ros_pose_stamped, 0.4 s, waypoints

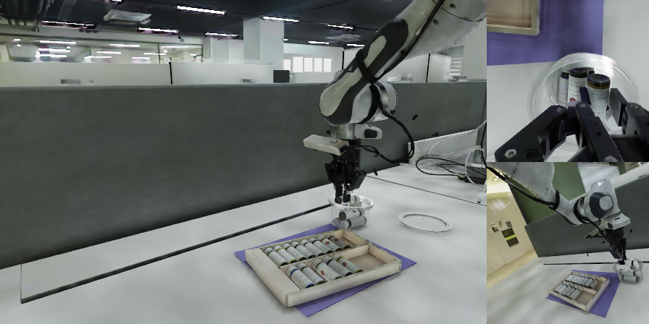R 698 -217 86, 1 0 -100, 99 -13 1, 22. Camera 150 503 393, 80 -55 -23, -57 -82 -2
pose: {position: {x: 0.6979, y: -0.2166, z: 0.0862}, orientation: {x: 0.751, y: 0.660, z: 0.001, w: 0.004}}
gripper: {position: 0.0219}

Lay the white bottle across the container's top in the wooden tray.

pose: {position: {x: 0.6234, y: -0.1567, z: 0.1367}, orientation: {x: 0.559, y: 0.828, z: 0.018, w: 0.046}}
gripper: {position: 0.0005}
